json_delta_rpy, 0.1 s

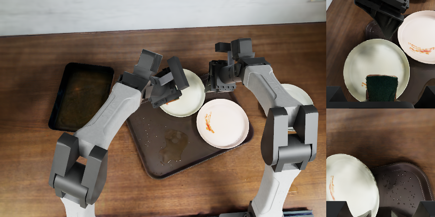R 444 -177 57, 35 36 -87, 9 -93 -35, 35. L 417 -2 108, 26 -56 -78, -96 -26 -13, 41. Camera 50 33 926, 36 -4 -93, -7 -100 1

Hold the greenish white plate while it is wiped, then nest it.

{"right": {"position": {"x": 1.7, "y": 0.6, "z": -2.2}, "grip": 0.50}, "left": {"grip": 0.00}}
